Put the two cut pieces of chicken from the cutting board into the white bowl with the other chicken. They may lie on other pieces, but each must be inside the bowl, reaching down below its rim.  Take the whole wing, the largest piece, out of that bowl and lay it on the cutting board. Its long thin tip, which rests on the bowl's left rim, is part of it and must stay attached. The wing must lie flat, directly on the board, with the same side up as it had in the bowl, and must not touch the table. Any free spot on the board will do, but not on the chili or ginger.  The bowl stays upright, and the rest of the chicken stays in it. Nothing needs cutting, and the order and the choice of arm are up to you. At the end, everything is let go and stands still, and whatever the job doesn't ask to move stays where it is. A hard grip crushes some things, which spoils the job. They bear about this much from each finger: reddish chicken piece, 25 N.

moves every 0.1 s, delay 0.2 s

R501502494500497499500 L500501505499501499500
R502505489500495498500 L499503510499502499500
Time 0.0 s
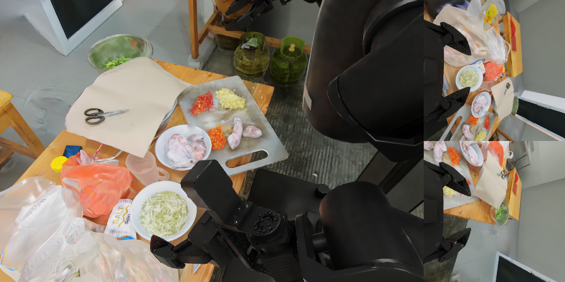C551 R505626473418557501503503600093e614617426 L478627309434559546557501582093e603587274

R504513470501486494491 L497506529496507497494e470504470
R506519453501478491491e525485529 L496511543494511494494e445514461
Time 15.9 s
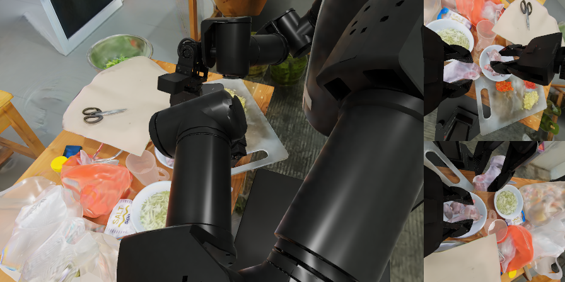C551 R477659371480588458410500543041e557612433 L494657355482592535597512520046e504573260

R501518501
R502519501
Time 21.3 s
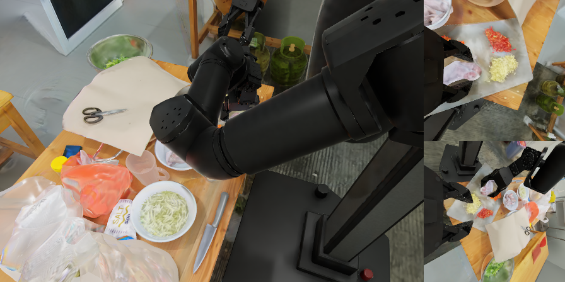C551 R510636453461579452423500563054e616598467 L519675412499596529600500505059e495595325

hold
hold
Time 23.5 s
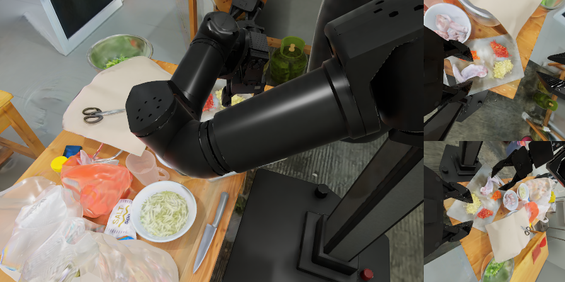C551 R510636453461579452423500563054e616598467 L519652404499596529600499505059e487585320

hold
hold
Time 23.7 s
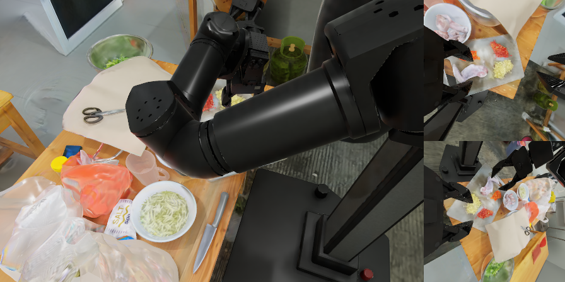C551 R510636453461579452423500563054e616598467 L519652404499596529600499505059e487585319

hold
hold
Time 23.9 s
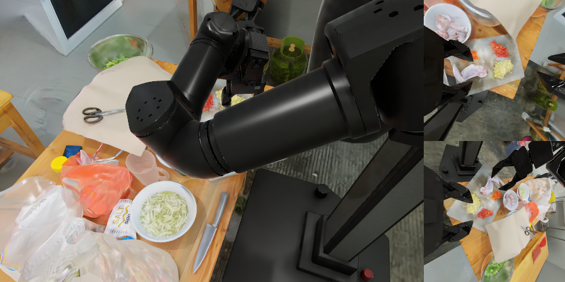C551 R510636453461579452423500563054e616598467 L519652404499596529600499505059e487585319

hold
hold
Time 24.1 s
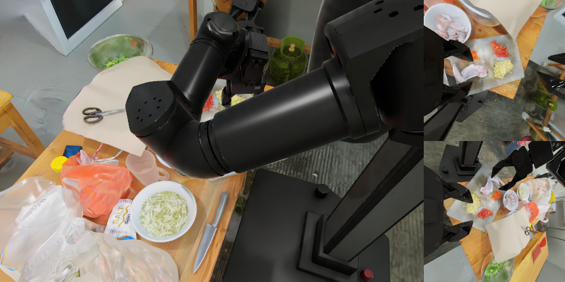C551 R510636453461579452423500563054e616598467 L519652404499596529600499505059e487585319

done
